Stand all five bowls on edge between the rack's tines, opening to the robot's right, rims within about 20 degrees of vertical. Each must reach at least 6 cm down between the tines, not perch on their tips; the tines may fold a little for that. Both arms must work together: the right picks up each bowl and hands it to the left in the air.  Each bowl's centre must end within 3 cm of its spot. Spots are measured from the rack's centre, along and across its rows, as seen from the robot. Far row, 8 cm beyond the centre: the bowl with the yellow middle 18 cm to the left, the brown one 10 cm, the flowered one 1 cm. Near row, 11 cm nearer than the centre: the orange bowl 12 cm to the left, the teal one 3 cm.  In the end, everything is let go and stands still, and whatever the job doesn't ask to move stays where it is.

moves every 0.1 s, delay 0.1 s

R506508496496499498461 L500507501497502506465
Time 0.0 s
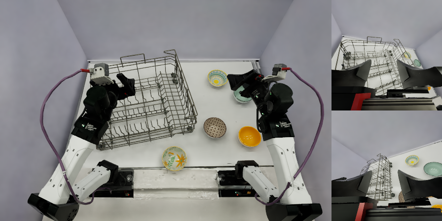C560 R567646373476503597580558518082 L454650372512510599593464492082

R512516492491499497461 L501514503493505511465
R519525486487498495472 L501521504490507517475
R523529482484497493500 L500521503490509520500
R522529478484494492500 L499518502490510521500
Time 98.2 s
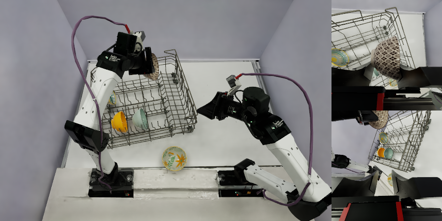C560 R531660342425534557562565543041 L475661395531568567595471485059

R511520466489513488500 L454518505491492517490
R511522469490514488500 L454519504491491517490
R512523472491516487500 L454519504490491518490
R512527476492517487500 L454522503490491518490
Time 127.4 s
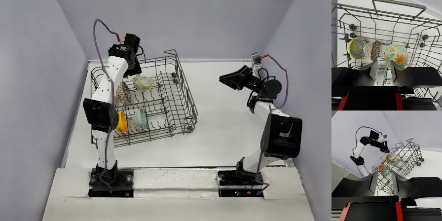C560 R557662385412482544524563574042 L453688410482584551594499535040

L502507505498501497500
L502507505498501498500
L500505503
L499502501
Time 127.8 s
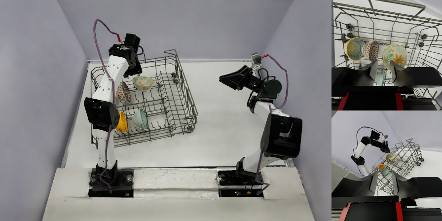C560 R557662385412482544524563574042 L453689411484585551594497534040

hold
L499499499
L499499498
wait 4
L499509500500499498500
L498519500501499497500
L498526501501499496500
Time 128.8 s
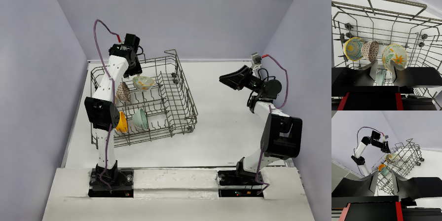C560 R557662385412482544524563574042 L453692411484586549594497535040

L499520503504499495500
L502506509508499494500
L504495509510499495500
L504492508509499496500
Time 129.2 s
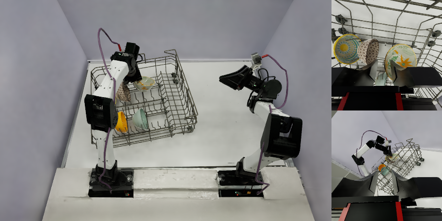C560 R557662385412482544524563574042 L452703410485588544594498535040

L504494507508499496500
L503497505506499497500
L503499503505499497500
L503499503505499497500
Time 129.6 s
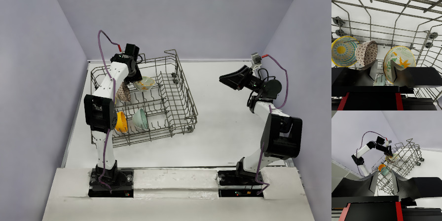C560 R557662385412482544524563574042 L452704411486587547593496535040

L503499503505499497500
L502497503505499497500
L502493503505499497500
L502490502505499497500
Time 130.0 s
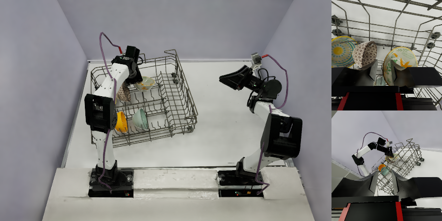C560 R557662385412482544524563574042 L453707412487587547594495535040

L502490502505499497500
L501490501505499497500
L501490500504499498500
L501490501504499498500
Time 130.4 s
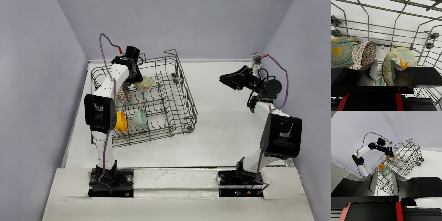C560 R557662385412482544524563574042 L453707412487587548593494535040

L501492502503499499500
L501497501
hold
L500503499
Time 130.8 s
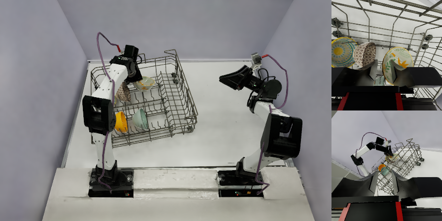C560 R557662385412482544524563574042 L453704412488585551593491536040

L500503499
L500503499
L500503499
L500503499
L500503499
L500503499
L500503499
L500504498499500500489
L500506497499500500489
L501506497500500500492
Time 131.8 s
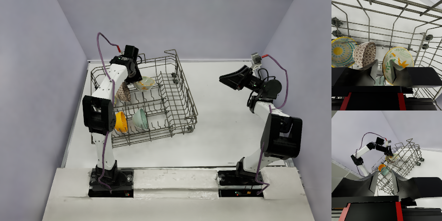C560 R557662385412482544524563574042 L453705412488585551593491536034

L501503499
L502498501
L502493503
L502492502
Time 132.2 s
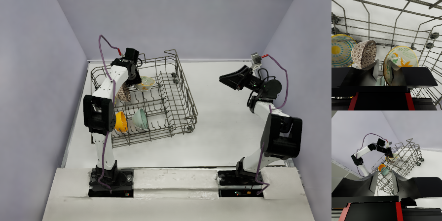C560 R557662385412482544524563574042 L453708411488587549593493536030

L501491502
L501491502
L501492502
L500493501
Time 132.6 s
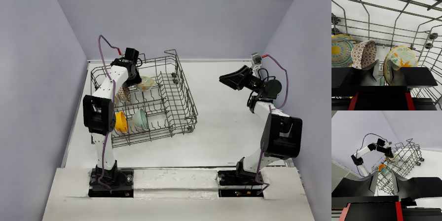C560 R557662385412482544524563574042 L453707411488586550593492536030

L500496501
hold
hold
hold
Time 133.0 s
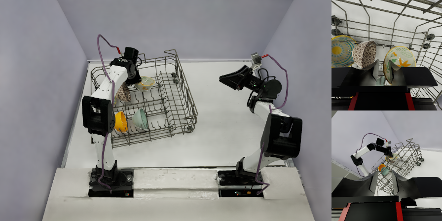C560 R557662385412482544524563574042 L453706411488585551593491536030

hold
L500501500499500500471
L500501500499500500471
L500501500499500500482
L500502500499501501492
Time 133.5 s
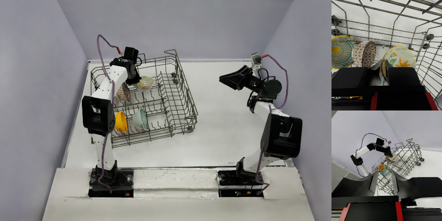C560 R557662385412482544524563574042 L453706411489585551593490536009

L500502500499501501492
L500502500499501501492
L499502500
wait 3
L500496500
L500490500
L500480501500501502492
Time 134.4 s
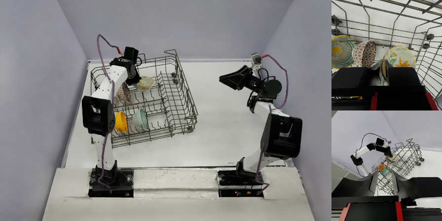C560 R557662385412482544524563574042 L453705411488585551593491536009

L500474502502502503493
L500472504504505507493
L501474504506508510493
L503475505507510515493
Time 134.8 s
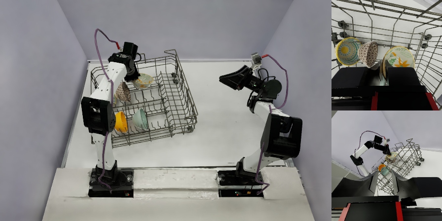C560 R557662385412482544524563574042 L452698411486584552594495534008

L504474506509512518493
L504470507511513520493
L502468509512513520493
L501465510515512521493
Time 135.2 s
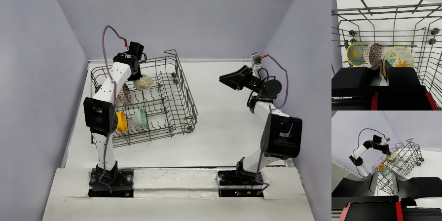C560 R557662385412482544524563574042 L453696411479581555597511521008

L500464510516511521493
L500464508516510522493
L501463507516509522493
L501464507516508523493
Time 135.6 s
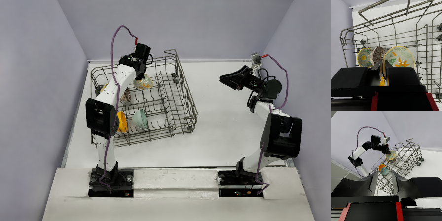C560 R557662385412482544524563574042 L454692412471572564595530509008

L500466506516507523493
L500466505515506524493
L500466505515505524493
L500465505515503524493
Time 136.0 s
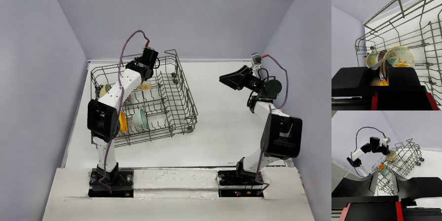C560 R557662385412482544524563574042 L456689413464560571586551501008

L500465503515502524493
L500466502514501525493
L500466501514500525493
L499467500513498525493
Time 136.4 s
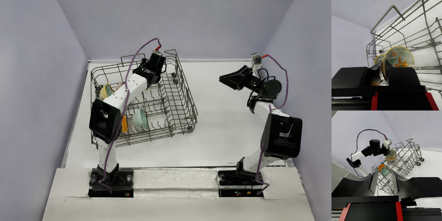C560 R557662385412482544524563574042 L458687414456546577571571498008

L499469499513496525493
L498472499511494525493
L499477499509493526493
L499483500506491526493
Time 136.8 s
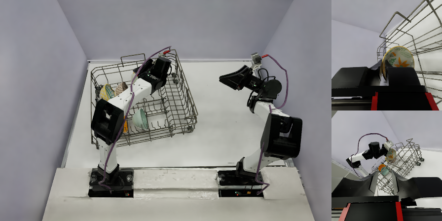C560 R557662385412482544524563574042 L459681414448529580551586502008

L499491500504489526493
L499498500501487525493
L498501499499487523493
L498502498498487520493
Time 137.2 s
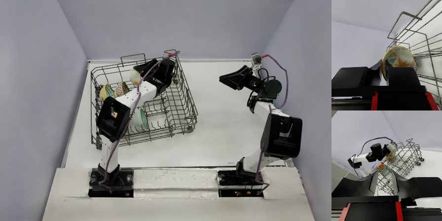C560 R557662385412482544524563574042 L460679416438514577528596505008

L498502497498487516493
L498501495500490511493
L499501495501492506493
L499501495503495503493
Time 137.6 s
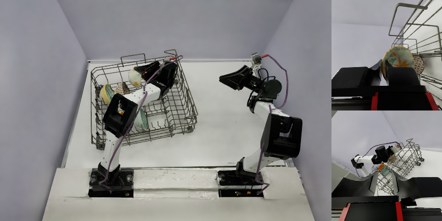C560 R557662385412482544524563574042 L459681417430506571511599503008

L499504495502496502493
L500509497502497502493
L500513497500497502493
L500513497
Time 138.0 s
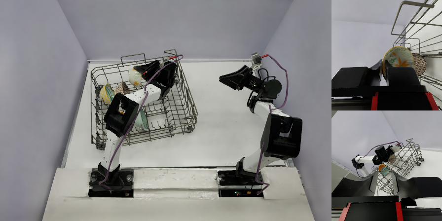C560 R557662385412482544524563574042 L459680417427503569509600505008

L500510497
L500507497
L500506497
L500506497
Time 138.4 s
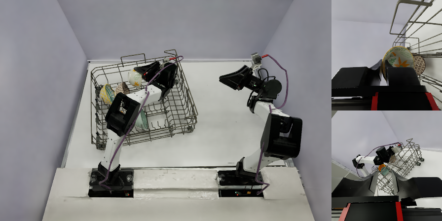C560 R557662385412482544524563574042 L459682416426502568508600505008

L500506498
L501504499
L501502500
hold
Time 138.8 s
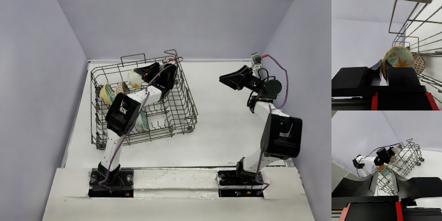C560 R557662385412482544524563574042 L459683416426502567507600505008

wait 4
L501504499501500498493
L501509497502500497493
L501513497502499496493
L501515497502499496493
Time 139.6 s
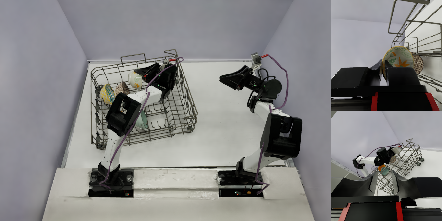C560 R557662385412482544524563574042 L459684415426502567509599506008

L500515498502499497493
L500512499502499497493
L500510499
L500510500500499499493
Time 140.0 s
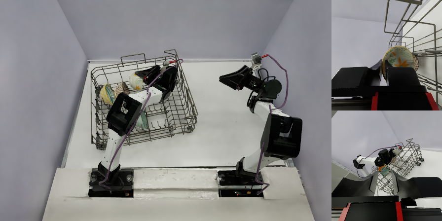C560 R557662385412482544524563574042 L460688415426504567511599507008

L500510500
L500510500
L500506500
L500503499
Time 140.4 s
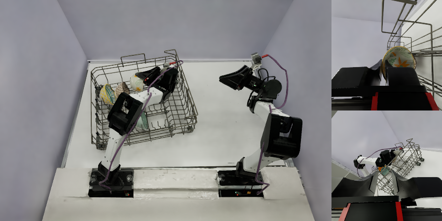C560 R557662385412482544524563574042 L460691415426504567511599507008

hold
hold
hold
L499505499
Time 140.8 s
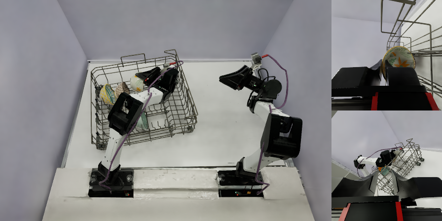C560 R557662385412482544524563574042 L460691415426504567512599507008

L499509500498499500493
L500514500
L500517501
L501511502
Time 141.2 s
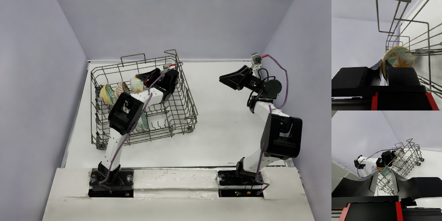C560 R557662385412482544524563574042 L460695415426505567511599505008

L501507502
L500505501502500498493
L500505501502500498493
L500505501
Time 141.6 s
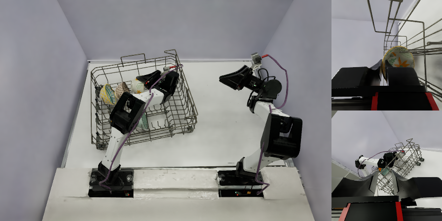C560 R557662385412482544524563574042 L460698415426506567511599504008

L500507501
L500509500
L500511500501499498493
L500508500
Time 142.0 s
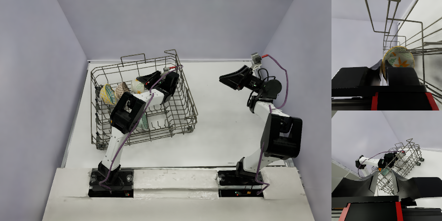C560 R557662385412482544524563574042 L460700415426506567512599504008

L500505500
hold
L500496502
L501495502
